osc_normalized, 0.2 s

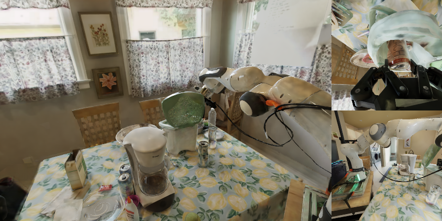R 751 -298 238, 38 58 -72, -77 63 10, 56. Camera 171 552 702, 63 -68 -38, -75 -66 -6

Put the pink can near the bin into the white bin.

[0.015, 0.034, -0.082, -0.048, -0.006, 0.043, -0.24]
